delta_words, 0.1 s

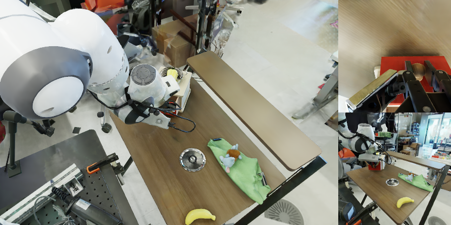R -29 750 619, 12 92 38, -95 0 30, 24. Camera 807, 0 78 63, 100 0 0

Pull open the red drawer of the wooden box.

R left 10 up 1 near 30 tipaway 0 close 24
